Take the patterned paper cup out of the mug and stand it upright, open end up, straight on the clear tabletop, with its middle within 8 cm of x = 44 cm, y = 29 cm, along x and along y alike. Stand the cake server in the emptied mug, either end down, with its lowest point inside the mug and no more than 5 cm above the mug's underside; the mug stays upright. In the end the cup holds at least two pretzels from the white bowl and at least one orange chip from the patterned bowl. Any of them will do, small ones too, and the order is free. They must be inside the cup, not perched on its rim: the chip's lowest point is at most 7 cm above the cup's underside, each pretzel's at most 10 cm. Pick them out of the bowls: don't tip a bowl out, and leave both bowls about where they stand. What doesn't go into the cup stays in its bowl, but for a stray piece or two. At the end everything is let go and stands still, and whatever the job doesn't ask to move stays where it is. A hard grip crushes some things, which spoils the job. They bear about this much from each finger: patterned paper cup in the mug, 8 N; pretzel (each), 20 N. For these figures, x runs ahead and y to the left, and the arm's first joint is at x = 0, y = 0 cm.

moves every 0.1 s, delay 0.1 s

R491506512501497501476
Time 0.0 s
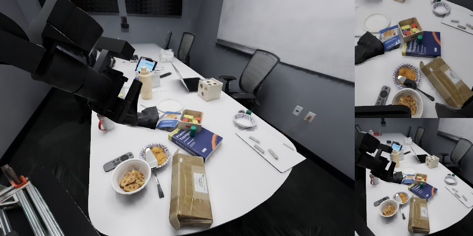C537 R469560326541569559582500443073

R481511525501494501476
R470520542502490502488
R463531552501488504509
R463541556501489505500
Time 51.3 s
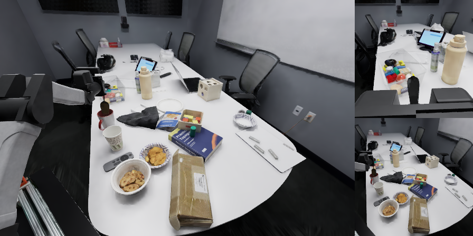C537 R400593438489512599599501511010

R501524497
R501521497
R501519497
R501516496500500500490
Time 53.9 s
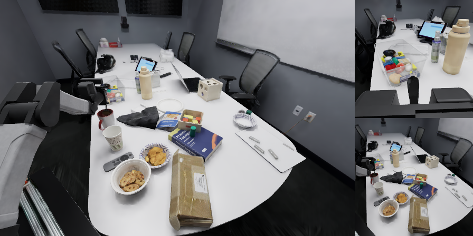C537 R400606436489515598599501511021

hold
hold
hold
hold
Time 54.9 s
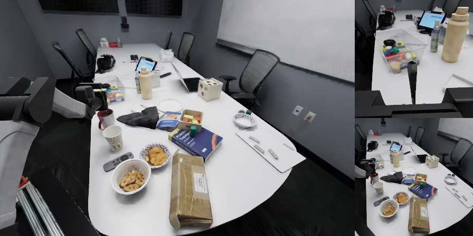C537 R401609425489523597599501511030

R542450455495509505500
R559470454484514506500
R570493450473517508500
R572514444464518509514
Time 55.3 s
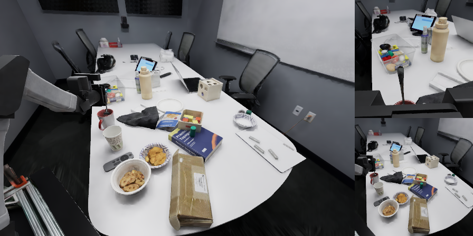C537 R413594411496527596600504503030

R569528436459517510514
R566535431457516510508
R562531431459516510500
R561525433462515510500
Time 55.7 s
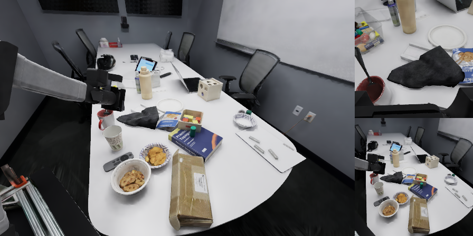C537 R436600395509558581598509482046

R559522434465515510500
R558525435467514510500
R556534435467513509500
R554544433465512510500
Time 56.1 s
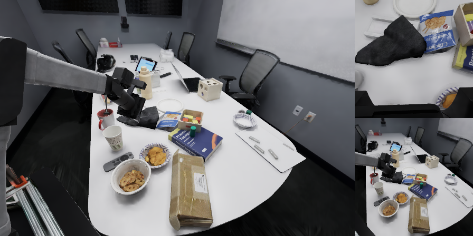C537 R458603378516579559593509463046

R552548432465511510500
R544540439469509509500
R538529446474507507500
R521515464482503504500
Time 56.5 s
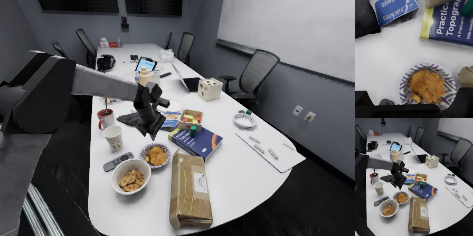C537 R475617361513594531586505449046

R508505478489501502500
R501500487493500501500
R499499493496499500500
R500499496497499500500
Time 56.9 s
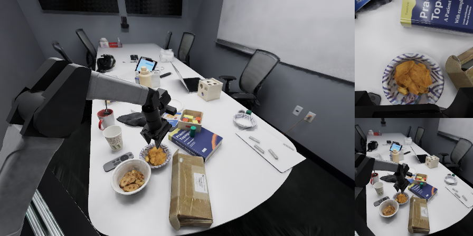C537 R479619355511597521584502447046

R501499497
R501499498
hold
R500503498
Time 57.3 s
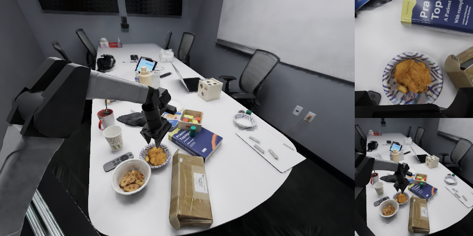C537 R479618354511597520585501447046

R500503498
R500502499
hold
hold
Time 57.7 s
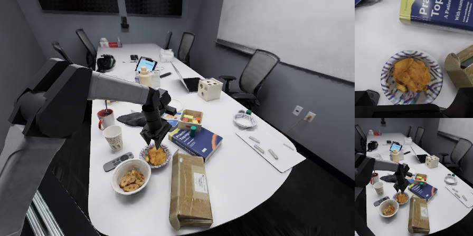C537 R479619354511598518585501447046

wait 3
R496503504499493500500
R492507507498485500500
R492511508496480500500
R491514506495477501500
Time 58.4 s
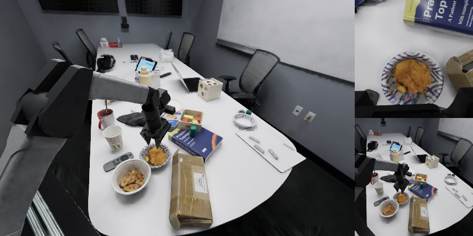C537 R479619355510598518589499454046

R494514503494477501500
R496513500494477502500
R497512500494477502500
R496512501494477502500
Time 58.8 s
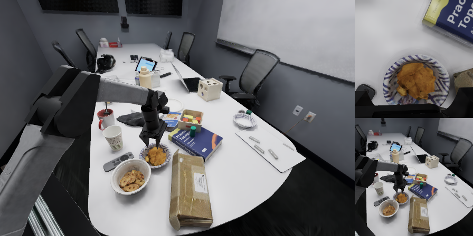C537 R478624357507599515597497474046

R494513501494476502500
R492513501494476503500
R492513501495477503500
R493511501495479503500
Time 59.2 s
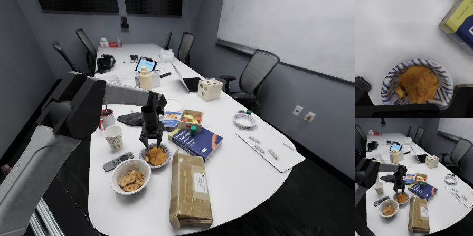C537 R478627358504599511600496497046

R494509500496482502500
R494509501496483502500
R494509501496483502500
R495509502496484502500
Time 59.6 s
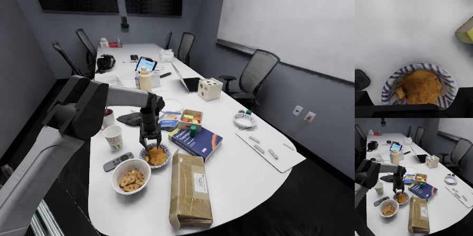C537 R477630359502600507599497515046

R496507500497488502500
R497505498498493502500
R497502497499497502500
R498502498
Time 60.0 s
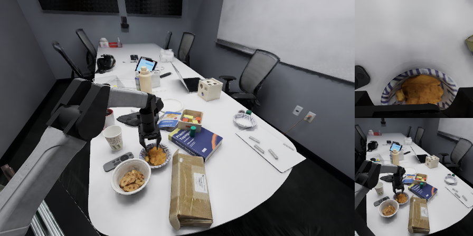C537 R477632360501600505597498526046

R497502498
R497502498
R497502498
R497502498
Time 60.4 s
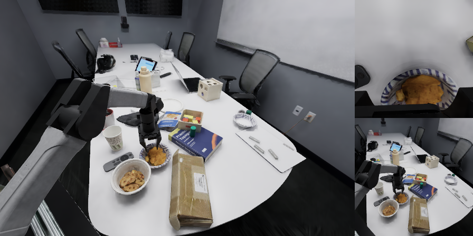C537 R477632360500600505596498527046

R498502498
R499501498
R499501498
R500501498
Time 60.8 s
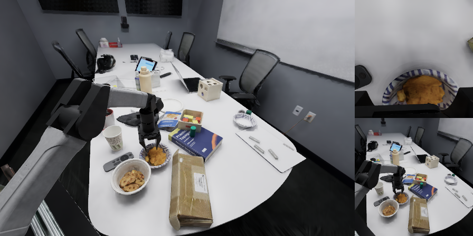C537 R476632360499600505596499527046

R500501499
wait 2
R500509500498500499500
R500515500497501498500
R500518500496502497500
R501512503498502497500
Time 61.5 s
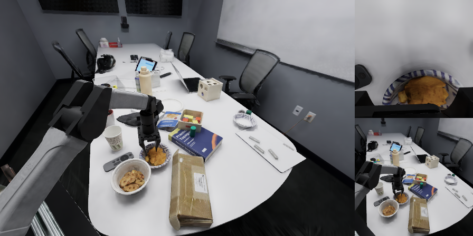C537 R475635359498600502596502527046

R503505508501502496500
R504500510503502496500
R506500511503502496500
R506503511503502496500
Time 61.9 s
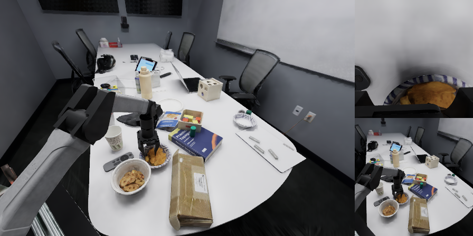C537 R474639357497600499596503527046

R506506511503502496500
R505506510503502496500
R505504510503502497500
R504504510503502497500
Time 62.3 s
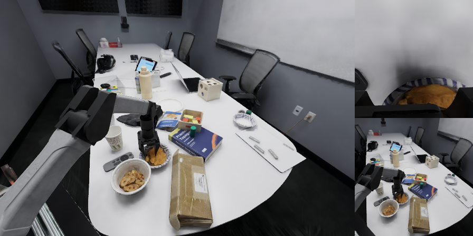C537 R475640358498600498596502527046

R504503510503502497500
R504503509503502497500
R504503509503501497500
R504503509503501497500
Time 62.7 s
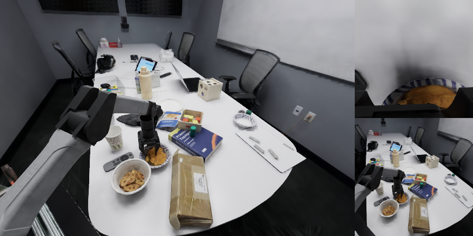C537 R475640358499600499596502527046

R503503509503501498500
R503502507503501498500
R501500504
R501500503
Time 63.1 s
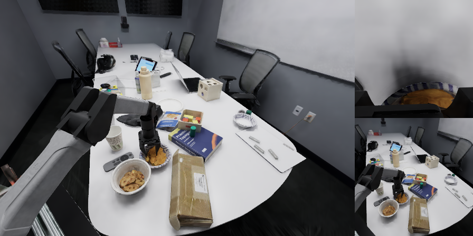C537 R476641359501600500597499526046

R501500503
R501500503
R501500502
R500500502
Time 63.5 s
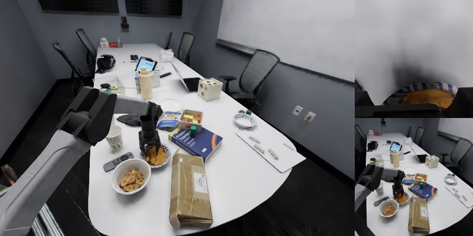C537 R476641359501600500597499525046

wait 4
R500500501501500500495
R500500501501500500495
R500500501500500501493
R498500500500500502493
R498499500500500502495
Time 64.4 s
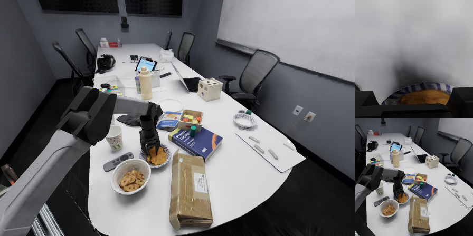C537 R477641360503600501597497525037

R498500500500500502493
R498500499500500502495
R498500499500500502495
R498500499500500502507
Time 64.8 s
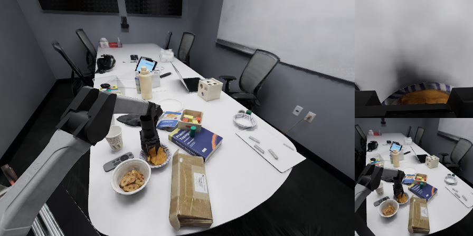C537 R477641360503600501597497525035

R498500499
R498500500
R498500500
R497500500
R497499500
R497500500
R498500500
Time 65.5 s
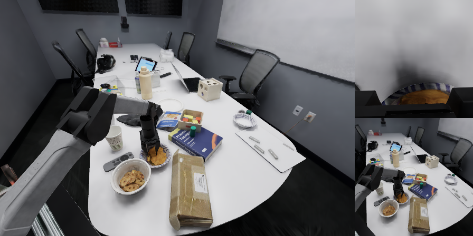C537 R477641360503600501597497525035

R498500500
hold
R500500498
R502500497
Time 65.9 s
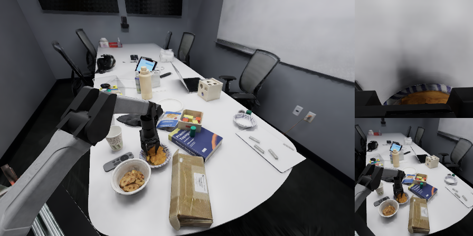C537 R476641361500600503597499525035

R502500496498500498500
R502500496498500498500
R502500496498500498500
R503484499499500497500
R504469501500500497500
R501458501
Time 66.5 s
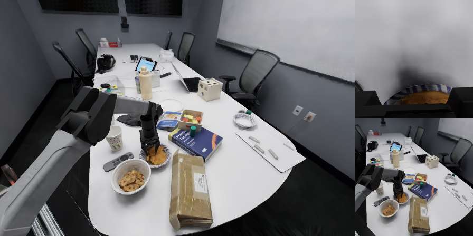C537 R476641361500600503597500525035

R499448502501500497500
R495446502500500497500
R492445502500500498500
R495453503
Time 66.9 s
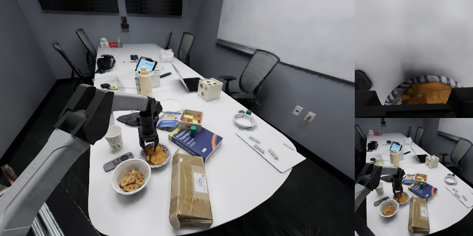C537 R474635361499600500597501526035

R498463500
R501471498
R502474499501502497500
R503474501502501497500
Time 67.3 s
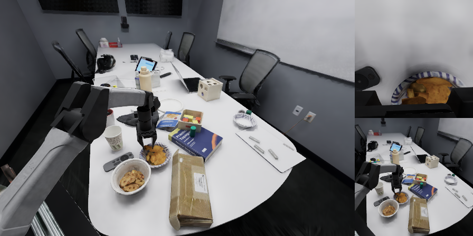C537 R472631361498600499596502527035

R504476502503501497500
R504482503503501497500
R502491502
hold
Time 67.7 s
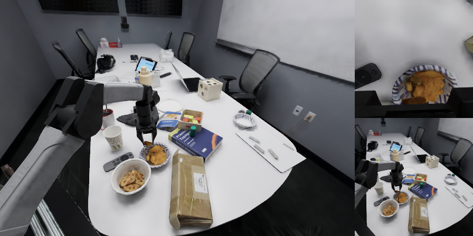C537 R473624362501600502597499525035

R499507498
R499508498
R499508498
R499507498
R499507498
R499507498
R499507498
R499507498
R499507498
R499506498
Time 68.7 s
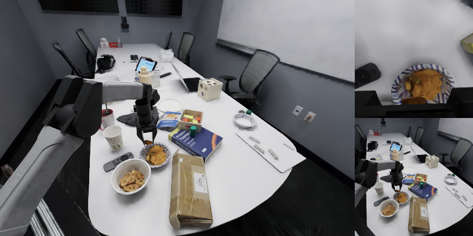C537 R473623362502600502597498525035

R499504499
hold
hold
hold
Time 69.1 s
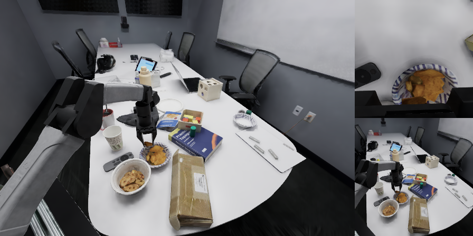C537 R473625361501600501597499525035

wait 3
R489483506503500500500
R478466511506500500500
R460453516508501502500
R448438521511502502500
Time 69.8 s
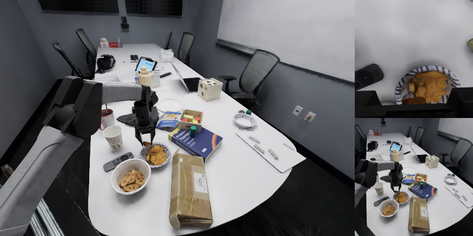C537 R470624362501600501597499526035

R438439524513504503500
R432449523513505505500
R428469520511506506500
R428485521510507506500
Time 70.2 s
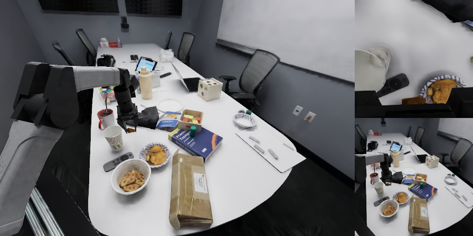C537 R450611370500599511596497526035

R436493520509507506500
R444493521510507505500
R467488518509506504500
R486486513507506503500
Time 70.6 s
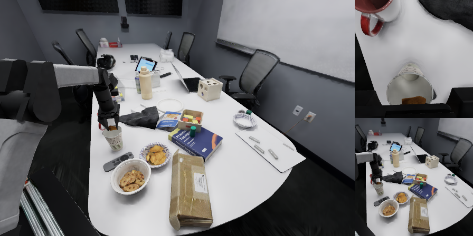C537 R429613374496599515597500525035

R500485509506505502500
R505485507505504501500
R505484507505503501500
R505485505504503501500
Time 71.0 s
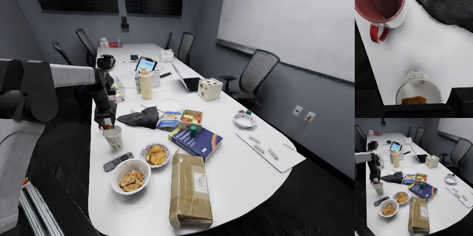C537 R426613375495598517598501522035

R504485505504502501500
R502485505504501501500
R499486505504500500500
R498490504503500500500
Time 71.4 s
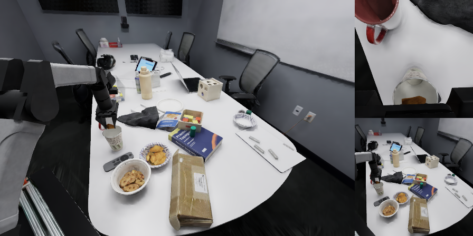C537 R427611376495598519598501520035

R498495503
R498500501
R498503500
R499504499
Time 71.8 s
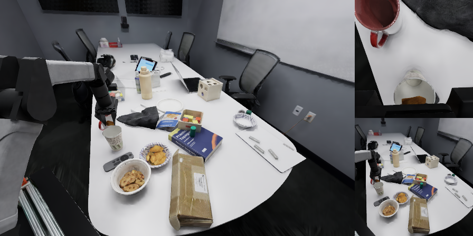C537 R427608377495598522598500519035

R499504499
R499504499
R500504499
R500504499
R500504499
R500504498
R500504499
R501512498
R501521498
R504528497
R506531495
R506529496498501500500
R506523498
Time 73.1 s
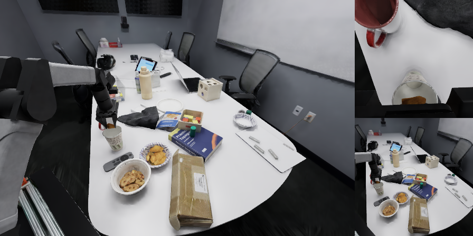C537 R427613377495597522598500519035

R506522498
R505522496
R503524494
R503525493
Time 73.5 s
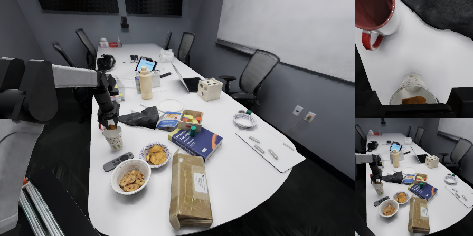C537 R428616378496597523598500519035

R502524493
R502524494
R502520494
R502518494
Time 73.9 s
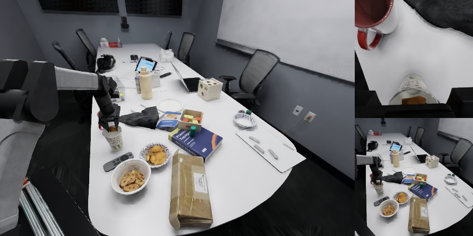C537 R428619378496597523598500519035

R502515493
R502514493
R502515492497500500500
R502514492497500500500
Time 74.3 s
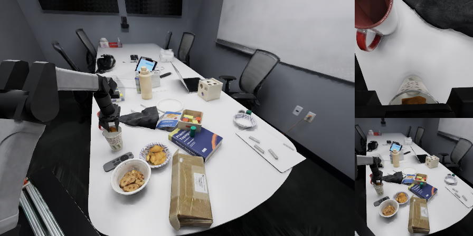C537 R428620378496597524598500519035

R502513492497500500500
R502507496
R502502499
R502499501
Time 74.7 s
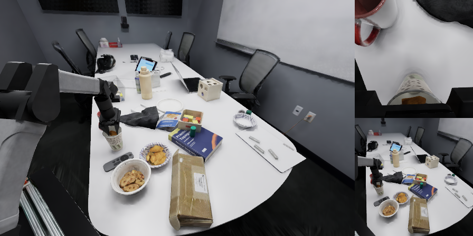C537 R428623376495598521598501519035

hold
hold
hold
hold
R500499500500499500514
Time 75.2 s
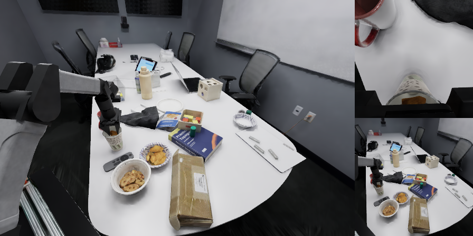C537 R428623376496598521598500518035

R500499500500499500510
R500499500500499500505
hold
hold
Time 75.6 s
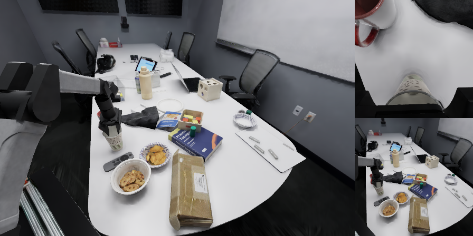C537 R428623376496598521598500518043

hold
hold
R500479501501500500500
R499460503503500500500
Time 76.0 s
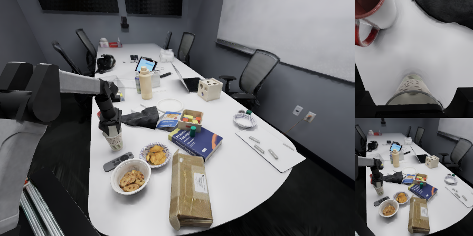C537 R428623376496598521598500519043

R503447497503503500508
R507437493504507500508
R520449471503517500500
R531468452501527500500
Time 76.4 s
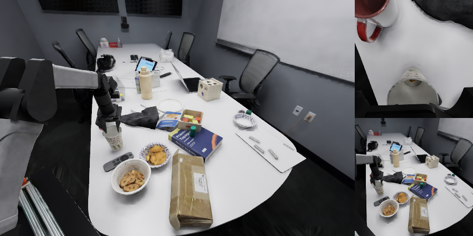C537 R429614374496598521599501517052

R539490435498534501500
R541505435498538500500
R540513443500538499500
R538515450502537497500
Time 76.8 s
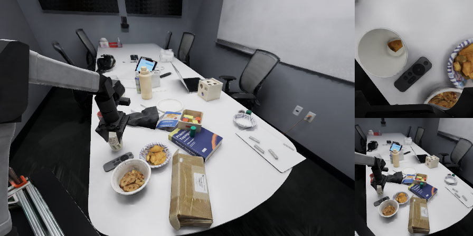C537 R440613349499599513599503486052

R538516456504536496500
R539518459505536495500
R536516466506531495500
R532513474506527495500
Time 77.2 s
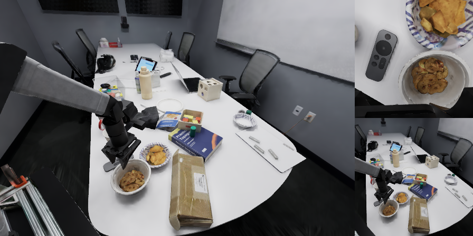C537 R450621328503600507587501451052

R522504493507517494500
R514496507507510494500
R509492514507505494500
R506491513506503495500
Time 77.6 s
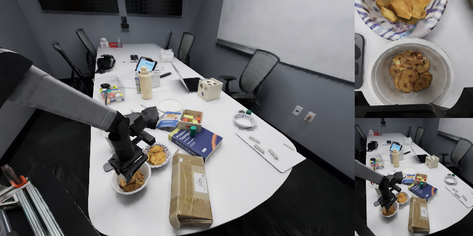C537 R456626320506600507578500437052

R505491510505502496500
R504491508504502497500
R503493506503502497500
R501496504
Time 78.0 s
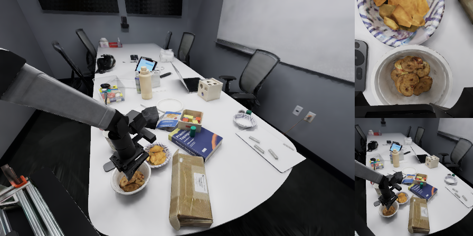C537 R457624322508599511577500436052

hold
hold
hold
hold
